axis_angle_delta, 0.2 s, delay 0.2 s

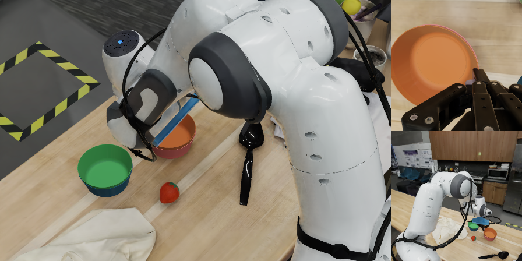R 557 -163 62, 0 -18 -98, 0 98 -18, 2. Camera -100 472 1157, 42 -50 -76, -77 -64 0

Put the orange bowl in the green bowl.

position: 0.1 0.6 5.7; rotation: -0.55 0.71 -0.44 0.1; gripper: 0.0
